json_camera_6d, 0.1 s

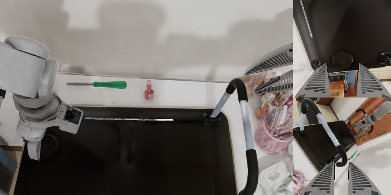R 245 -40 715, -74 30 60, -55 -79 -27, 41. L -274 109 841, -23 45 86, -17 85 -49, 90. Camera 856, 0 -50 -86
{"right": {"position": [0.245, -0.040, 0.715], "rotation": [-0.392, 0.533, -0.750, -0.549, -0.790, -0.273], "gripper": 0.041}, "left": {"position": [-0.274, 0.109, 0.841], "rotation": [0.959, 0.257, 0.121, -0.166, 0.853, -0.495], "gripper": 0.090}}

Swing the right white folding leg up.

{"right": {"position": [0.247, -0.047, 0.708], "rotation": [-0.387, 0.544, -0.744, -0.547, -0.785, -0.290], "gripper": 0.042}, "left": {"position": [-0.272, 0.108, 0.834], "rotation": [0.959, 0.254, 0.121, -0.164, 0.853, -0.495], "gripper": 0.092}}
